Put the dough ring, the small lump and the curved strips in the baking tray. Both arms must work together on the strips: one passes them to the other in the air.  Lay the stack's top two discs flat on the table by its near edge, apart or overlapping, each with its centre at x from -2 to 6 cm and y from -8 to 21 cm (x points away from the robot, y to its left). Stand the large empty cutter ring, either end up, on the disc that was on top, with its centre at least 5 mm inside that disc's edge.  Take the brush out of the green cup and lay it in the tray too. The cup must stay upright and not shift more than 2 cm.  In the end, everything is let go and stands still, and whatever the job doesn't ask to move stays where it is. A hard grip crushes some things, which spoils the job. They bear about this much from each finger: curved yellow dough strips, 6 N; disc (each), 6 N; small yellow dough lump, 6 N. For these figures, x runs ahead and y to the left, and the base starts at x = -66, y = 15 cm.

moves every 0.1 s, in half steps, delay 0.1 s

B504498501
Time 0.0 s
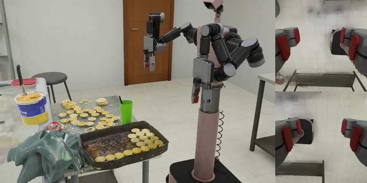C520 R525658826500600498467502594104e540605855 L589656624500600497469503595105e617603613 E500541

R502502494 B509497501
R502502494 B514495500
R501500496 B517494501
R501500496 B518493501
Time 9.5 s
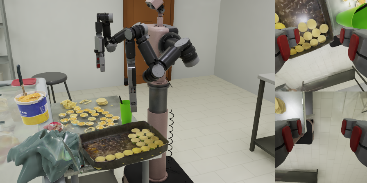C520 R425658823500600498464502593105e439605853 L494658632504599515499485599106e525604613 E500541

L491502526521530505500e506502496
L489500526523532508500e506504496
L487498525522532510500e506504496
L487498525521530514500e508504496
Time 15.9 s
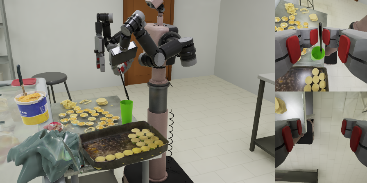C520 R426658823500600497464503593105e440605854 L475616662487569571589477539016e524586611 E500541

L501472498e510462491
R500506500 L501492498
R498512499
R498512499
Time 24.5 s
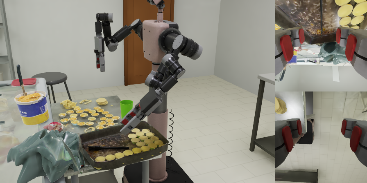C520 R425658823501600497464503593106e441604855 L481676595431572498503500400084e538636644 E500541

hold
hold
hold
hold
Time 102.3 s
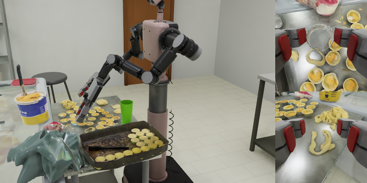C520 R400696767452541422416503554085e491637887 L412688656450586494490501600063e517624648 E500541

L590510678501580496500e530532493
L612506681503584499500e532534494
L628500674504584499500e532532494
L638496656506578502500e529528495
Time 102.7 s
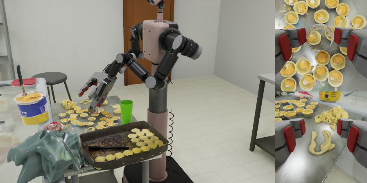C520 R400696767452541422416503554085e491637887 L432690694457587524549501587063e523630647 E500541

L636490632507570505500e529526495
L624488605507560505500e524520498
L597488574505546504500e517514500
L558492541504526501500e508506501
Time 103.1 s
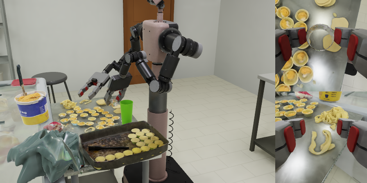C520 R400696767452541422416503554085e491637887 L459688720472585545584500554063e529635646 E500541

L520496515502508501500e503502499
L503498503
hold
hold
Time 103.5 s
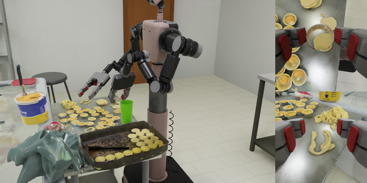C520 R400696767452541422416503554085e491637887 L465687724475584548589500546063e530636646 E500541

hold
L500530506e514512503
L507590515e545534511
L516604516e553536512
L514556507e527518507
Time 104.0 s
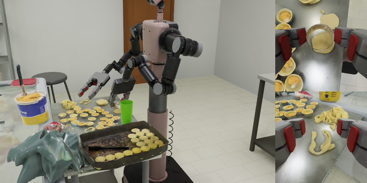C520 R400696767452541422416503554085e491637887 L465698726475584548588500547063e534640647 E500541

L506512502
hold
hold
hold
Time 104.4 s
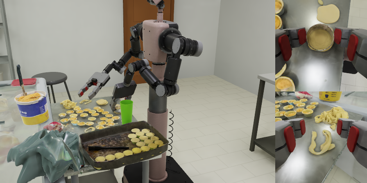C520 R400696767452541422416503554085e491637887 L466703726475584548588499547063e538642648 E500541

L498500499
L498502499
L500502500500502500514e508508526
L500500500500502500514e509510535
L501498503501498498515
L499500502500500500512
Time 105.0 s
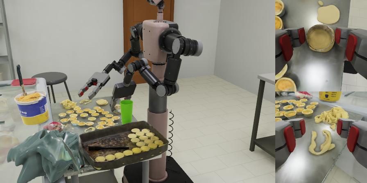C520 R400696767452541422416503554085e491637887 L466703726475584548589500546078e539643651 E500541

L499486502
L501472498e495502532
L498448499e486496540
L499432504
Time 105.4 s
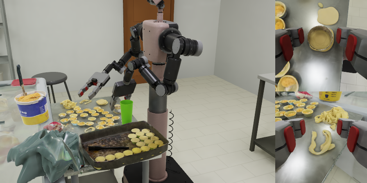C520 R400696767452541422416503554085e491637887 L466699725476585547589500546085e538643654 E500541

L497440503
L497458501
L500478500e493496521
L500492500e500500519
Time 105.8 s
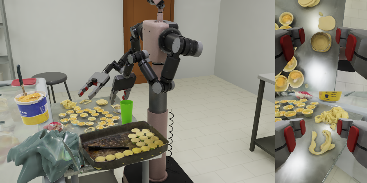C520 R400696767452541422416503554085e491637887 L466689725475584547589500546085e533640657 E500541

hold
L500500500500500500505
hold
hold
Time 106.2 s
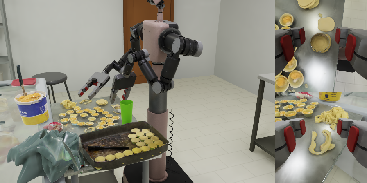C520 R400696767452541422416503554085e491637887 L466688726475584548589500546085e533640658 E500541

hold
hold
hold
hold
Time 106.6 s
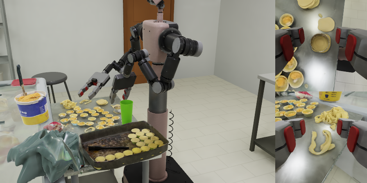C520 R400696767452541422416503554085e491637887 L466688726475584548589500546085e533640659 E500541

hold
hold
L500500500500498500505
hold
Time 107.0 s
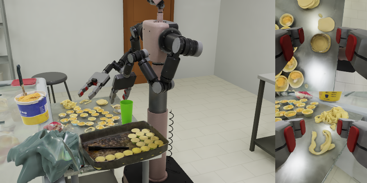C520 R400696767452541422416503554085e491637887 L466688726475584548589500546085e533640659 E500541

hold
hold
hold
hold
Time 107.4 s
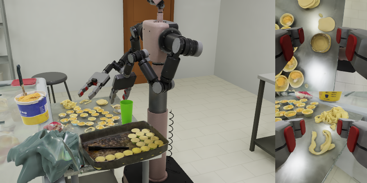C520 R400696767452541422416503554085e491637887 L466688726475584548589500546086e533641659 E500541

hold
hold
hold
hold
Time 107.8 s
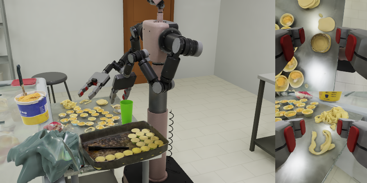C520 R400696767452541422416503554085e491637887 L466688726475584548589500546085e533641659 E500541

hold
hold
hold
hold
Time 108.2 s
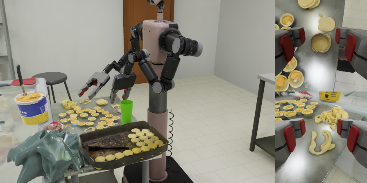C520 R400696767452541422416503554085e491637887 L466688726475584548589500546085e533641659 E500541

hold
hold
hold
hold
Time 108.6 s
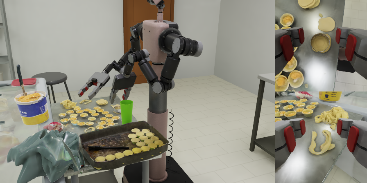C520 R400696767452541422416503554085e491637887 L466688726475584548589500546085e533641659 E500541

hold
hold
hold
hold
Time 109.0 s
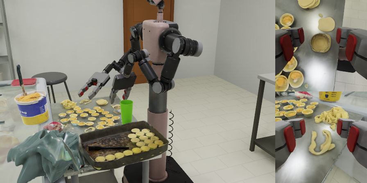C520 R400696767452541422416503554085e491637887 L466688726475584548589500546085e533641659 E500541

hold
hold
hold
hold
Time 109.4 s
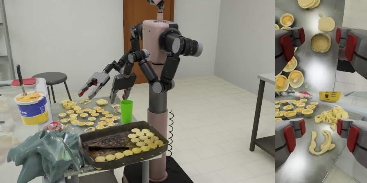C520 R400696767452541422416503554085e491637887 L466688726475584548589500546085e533641659 E500541

hold
L500500500500500500505
hold
hold
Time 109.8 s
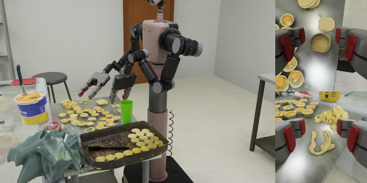C520 R400696767452541422416503554085e491637887 L466688726475584548589500546085e533641659 E500541

hold
hold
hold
hold
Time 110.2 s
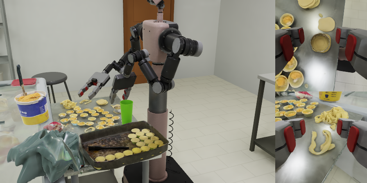C520 R400696767452541422416503554085e491637887 L466688726475584548589500546085e533641659 E500541

hold
hold
L500500500500500500505
hold
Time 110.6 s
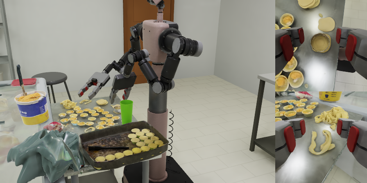C520 R400696767452541422416503554085e491637887 L466688726475584548589500546084e533641659 E500541

hold
hold
hold
hold
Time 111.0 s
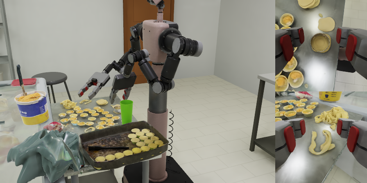C520 R400696767452541422416503554085e491637887 L466688726475584548589500546086e534641659 E500541

hold
hold
hold
hold
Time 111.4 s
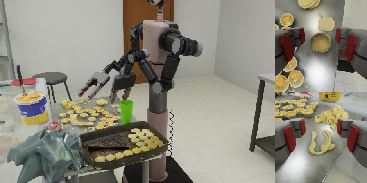C520 R400696767452541422416503554085e491637887 L466688726475584548589500546085e534641659 E500541

hold
hold
hold
hold
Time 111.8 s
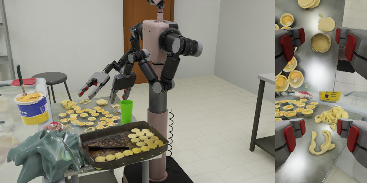C520 R400696767452541422416503554085e491637887 L466688726475584548589500546085e534641659 E500541

hold
hold
hold
hold
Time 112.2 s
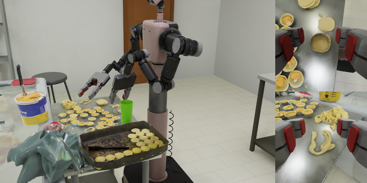C520 R400696767452541422416503554085e491637887 L466688726475584548589500546085e534641659 E500541

hold
hold
L501500498500500500505
hold
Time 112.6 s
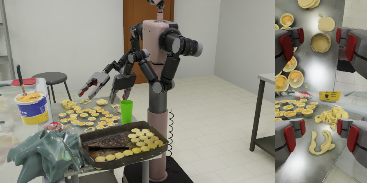C520 R400696767452541422416503554085e491637887 L466688726475584548589500546085e534641659 E500541

hold
hold
hold
hold
